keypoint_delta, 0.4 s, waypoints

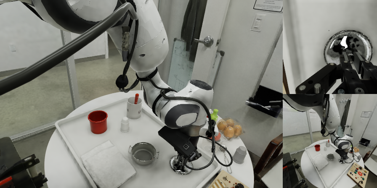R 193 573 487, 0 100 0, -62 0 79, 16. Camera 606, 3 50 87, 100 -5 0

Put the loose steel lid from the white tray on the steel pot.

R479450504490500512509500487
